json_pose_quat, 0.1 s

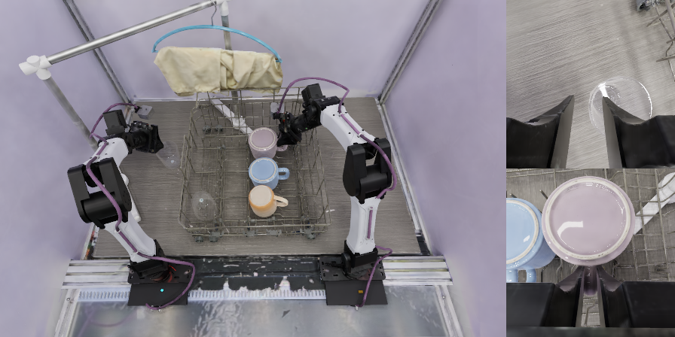R 420 -91 142, 5 79 -61, 100 -7 -2, 15. L 449 367 102, 69 -31 -66, -34 -94 9, 38. Camera -161 -8 953, 50 1 -87, -1 -100 -2
{"right": {"position": [0.420, -0.091, 0.142], "rotation": [0.308, -0.660, -0.607, -0.319], "gripper": 0.015}, "left": {"position": [0.449, 0.367, 0.102], "rotation": [0.109, 0.900, -0.138, 0.398], "gripper": 0.038}}

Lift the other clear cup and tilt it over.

{"right": {"position": [0.415, -0.090, 0.119], "rotation": [0.324, -0.661, -0.603, -0.310], "gripper": 0.000}, "left": {"position": [0.448, 0.365, 0.083], "rotation": [0.111, 0.907, -0.137, 0.383], "gripper": 0.037}}
